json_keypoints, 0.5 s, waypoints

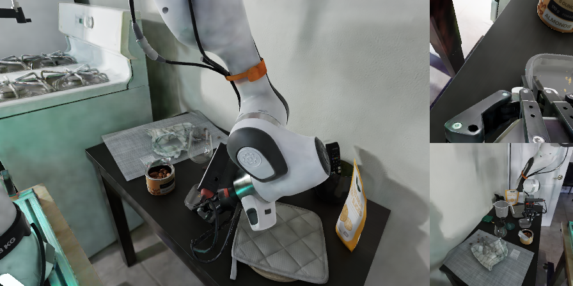R 367 -121 33, -25 65 -72, 89 45 10, 7. Camera 91 -429 502, 61 58 -54, 70 -71 4
{"arm": {"points": [396.4, -199.2, 119.7, 354.7, -127.5, 31.9, 378.8, -115.4, 34.6]}}

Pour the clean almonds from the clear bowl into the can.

{"arm": {"points": [399.2, -197.0, 113.5, 360.0, -122.2, 27.6, 377.8, -113.4, 29.5]}}
